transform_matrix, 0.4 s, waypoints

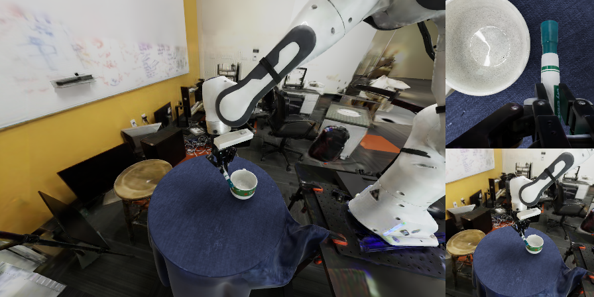R 558 -46 141, -16 14 -98, 74 68 -2, 17. Camera 489 383 557, 14 -80 -58, -98 -20 3
matrix: -0.656 0.737 -0.163 0.558 0.723 0.676 0.145 -0.046 0.217 -0.022 -0.976 0.141; gripper: 0.017

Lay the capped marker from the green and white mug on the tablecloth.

matrix: -0.564 0.724 -0.397 0.621 0.593 0.690 0.415 -0.009 0.575 -0.001 -0.818 0.076; gripper: 0.000
